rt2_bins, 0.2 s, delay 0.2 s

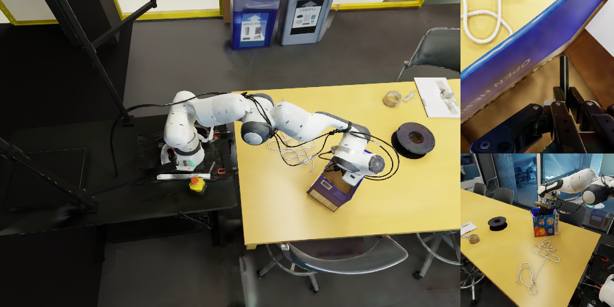R 734 -147 136, 1 40 -92, 99 12 6, 9. Camera 148 -702 1449, 4 45 -89, 100 -8 0

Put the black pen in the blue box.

0 127 130 116 129 131 122 255
